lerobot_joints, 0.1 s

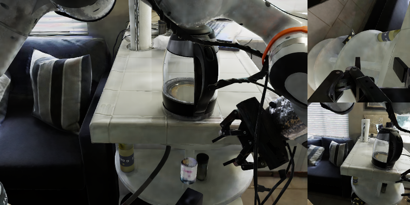R joints -30 42 -36 -88 40 81 -49, 379 -399 303, 4 67 -74, 44 66 61, 56. Camera -187 -509 753, 77 41 -49, 47 -88 0
{"j1.pos": -30.1, "j2.pos": 41.6, "j3.pos": -35.6, "j4.pos": -87.8, "j5.pos": 40.3, "j6.pos": 81.5, "j7.pos": -48.7, "grip.pos": 64}

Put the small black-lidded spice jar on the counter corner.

{"j1.pos": -34.6, "j2.pos": 50.1, "j3.pos": -33.6, "j4.pos": -80.9, "j5.pos": 44.5, "j6.pos": 77.7, "j7.pos": -41.0, "grip.pos": 64}
